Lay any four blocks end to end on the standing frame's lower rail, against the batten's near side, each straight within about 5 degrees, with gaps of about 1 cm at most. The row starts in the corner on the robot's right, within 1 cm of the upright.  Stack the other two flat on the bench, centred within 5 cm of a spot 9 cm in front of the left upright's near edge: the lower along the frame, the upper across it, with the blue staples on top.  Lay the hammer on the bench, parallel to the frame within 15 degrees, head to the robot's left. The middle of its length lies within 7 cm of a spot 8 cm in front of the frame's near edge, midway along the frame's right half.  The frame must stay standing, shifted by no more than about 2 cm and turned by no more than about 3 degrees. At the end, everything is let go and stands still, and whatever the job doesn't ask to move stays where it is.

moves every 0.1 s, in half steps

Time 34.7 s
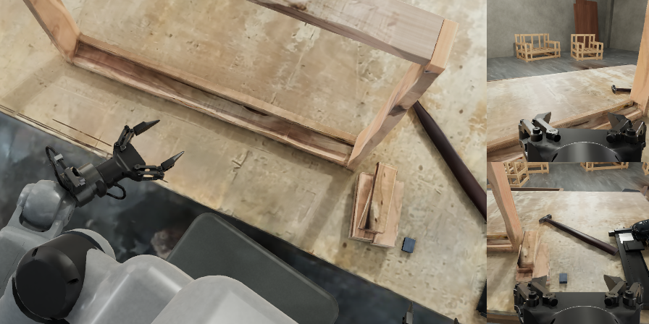C576 R599778243528556578594501466090e527713109 L469778334577525559561499421089e385735208

R505500497497500499500e504494500
R516502485493502497500e518480495
R535504473486502493500e537458491
R549504461479500490500e560440490
R562500460474500486500e581424493
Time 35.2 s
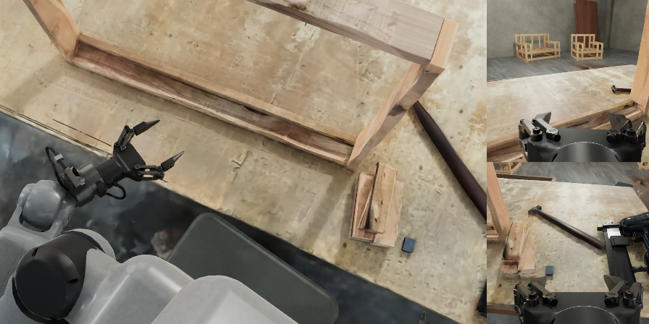C576 R607778237533562571593492464090e535705109 L469778334577525559561499421089e385735208

R568498465470498483500e602412499
R566492484470494483500e620408513
R564488506470492483500e636410529
R552490536473490484500e649420549
R532494568477486486500e656436568
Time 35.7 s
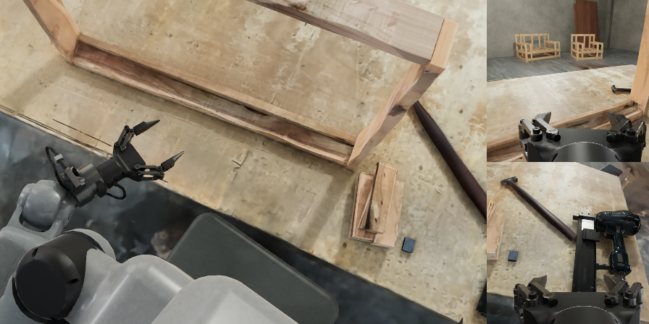C576 R624776237542572556591471469090e564686115 L469778334577525559561499421089e385735208

R505506592483482492500e655458585
R476518613488482496500e649486599
R449532624492484503500e640518610
R420540630497484509500e625548612
R403546622500488514500e604574609
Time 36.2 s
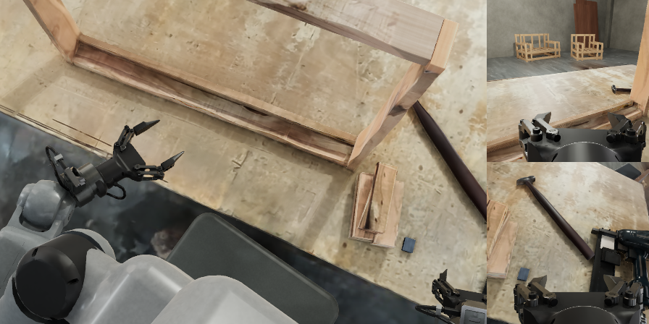C576 R619779260538575554592467480090e595684136 L469778334577525559561499421089e385735208

R386550612501492521500e580596601
R379548597504496524500e557610592
R384542582504500524500e533618576
R385546558501504528500e510622560
R392542543501506528500e497614547
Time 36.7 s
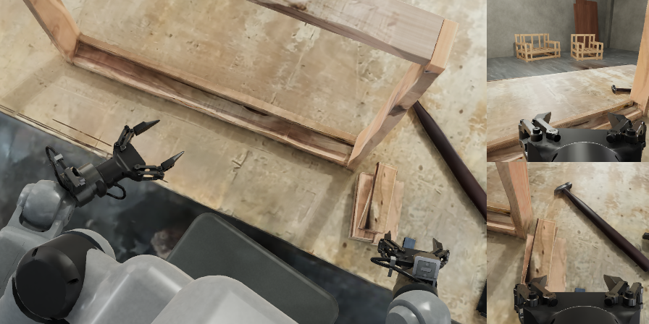C576 R592790282523581554597486479090e607711156 L469778334577525559561499421089e385735208

R414532532502508525500e486600533
R430526521500506522500e481582522
R451518513499506517500e481562515
R471510507499504510500e487538509
R488506503e493516504
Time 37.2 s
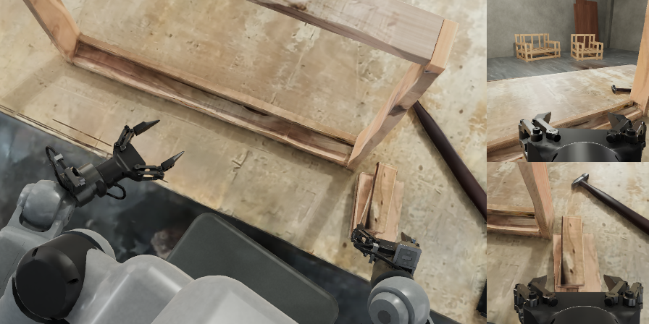C576 R579795286514583553597500475090e604727161 L469778334577525559561499421089e385735208

R497502502
hold
hold
hold
R502510506500500500481 L508502497498506504480
R501520513500500500481 L514506496496512505480
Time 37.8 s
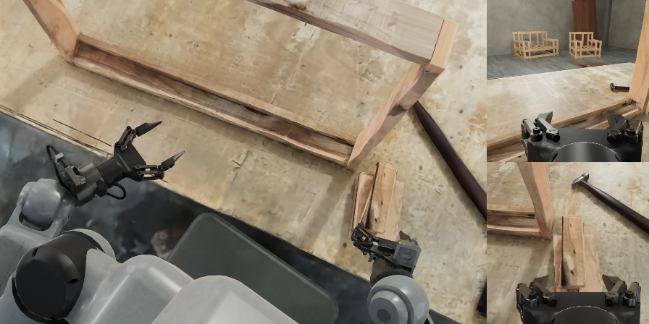C576 R580795286514583553597500474086e604728162 L470778333577527558560499420084e385735209

R503538527500500500486 L534510490493526512485
R502550537e510514541 L546516487490538518500e434494604
R502548532e516500540 L558518486492548524500e428492639
R506534524 L563522483491552527500
R506524517 L565524482494552528500
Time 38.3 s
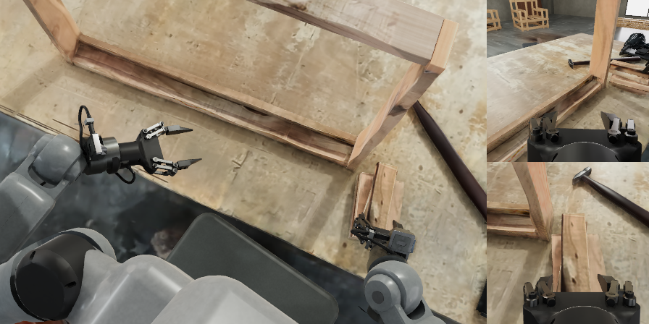C576 R581806293515583553597499474072e605731169 L484783328586547522525500403069e370733241

R501524513 L563524483495552529500
R500516507500500500460e515482519 L563524483498552530500
R498508504500500500460e519472519 L564522485502552529500
R504498500499500498460 L563526483505552530500
R504498500500500500460 L560526483507552529500
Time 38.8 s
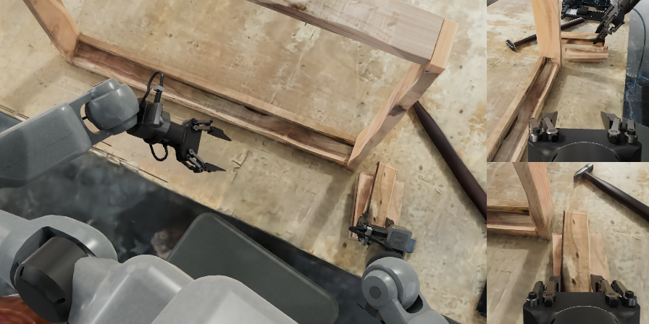C576 R580809294514584553597500474046e607729172 L500790323572568485478501402069e373728288

R503498501502500499460 L558526484510552530500
R503498501502500499460e512480507 L562526486512552530500
Re514476510 L572520487515554526500e633568602
L576516489517554522500
R500486500 L564518492517548520500
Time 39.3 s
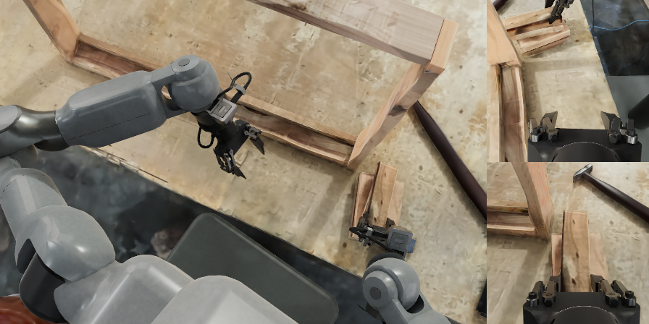C576 R581808294514583553597500475046e609726172 L514797318541585468436501423069e399737315

R500472496 L559516488516542518500
R497462485500496500490 L541512493512530511500e575482554
R496456476500492500490e515442479 L527508494507520507500e544468543
R487474461500482500490e512430464 L505506504505508504500
R481492453502472499490
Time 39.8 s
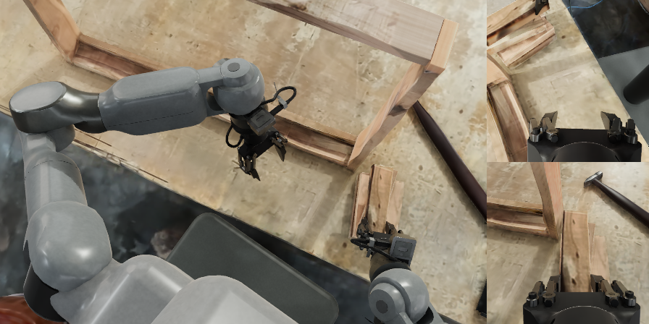C576 R578801291510583555598500482046e610718169 L522799316528591468422501437069e415736325

R457510463499462498490
R436516482497454499490 Le498470518
R405520519498448501490 Le497462521
R396520546500448500490 L496500505
R381518563502446503490e521524610
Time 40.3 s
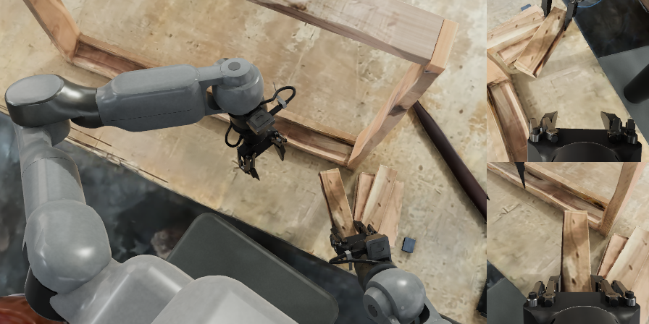C576 R560805289488584553597499524046e611718170 L521799317528591468422502437069e414732328

R379518567502446503490e524504632
R397514562502450499490 Le501470516
R408510560502454499490 Le500466519
R433510541500468500490 L498502504
R457508525502478499490e506470575
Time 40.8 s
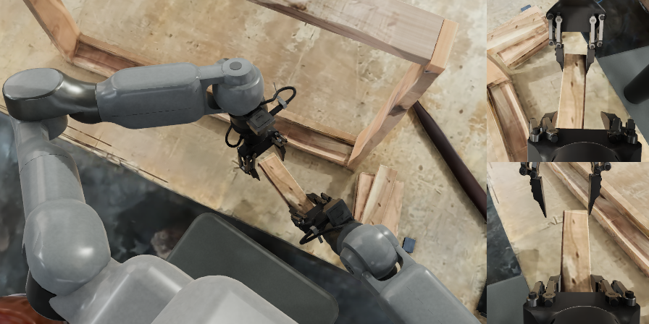C576 R534809302466583544580500561046e614720198 L522799316528591468422502437069e414728329

R482504509502490499490e508468542
Le501484509
R504500500 Le501484509
L498500504
R502502496
